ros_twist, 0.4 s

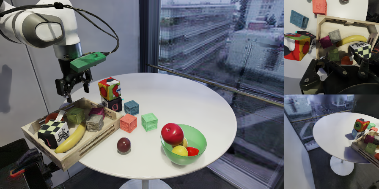R 405 106 155, 3 3 -100, -95 -30 -3, 85. Camera 190 -490 483, 60 64 -48, 72 -69 0

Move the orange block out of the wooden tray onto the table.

twist: {linear: {x: 0.190, y: -0.182, z: -0.044}, angular: {x: 0.00, y: 0.00, z: -0.13}}
gripper: {position: 0.085}
